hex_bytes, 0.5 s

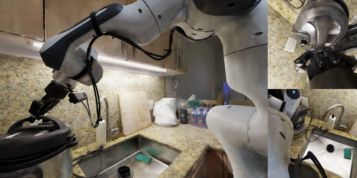R -384 97 420, -62 78 -4, 13 5 -99, 27. Camera 541, 0 -1 100, 100 3 0

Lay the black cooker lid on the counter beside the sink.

7C97FF7A97EE7EA802FF5
